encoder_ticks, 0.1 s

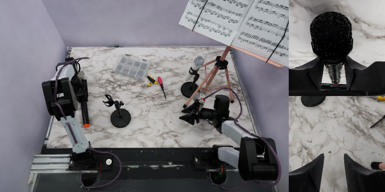R joints -1 65 16 10 -66 -29, 221 -160 91, 33 91 -26, 91 -38 -15, 40. L joints 13 119 88 -59 1 0, 343 385 33, 0 -2 -100, 23 -97 2, 37. Camera -169 47 963, 50 -1 -87, -1 -100 0
2033,2792,2229,2160,1300,1721,40,2200,3404,3051,1377,2063,2047,37

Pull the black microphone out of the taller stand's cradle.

2036,2763,2232,2228,1260,1723,39,2196,3410,3040,1344,2057,2044,0
